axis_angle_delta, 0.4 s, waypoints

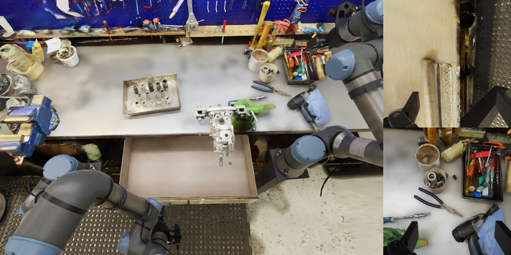R 368 -579 411, 47 -1 -88, 2 -100 2, 88. L -185 139 -115, 63 -2 -77, -77 4 -63, 88. Camera -278 -10 1069, 44 -2 -90, -7 -100 -1

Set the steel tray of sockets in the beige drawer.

left position: -1.5 -0.1 5.0; rotation: -0.74 0.68 -0.05 0.2
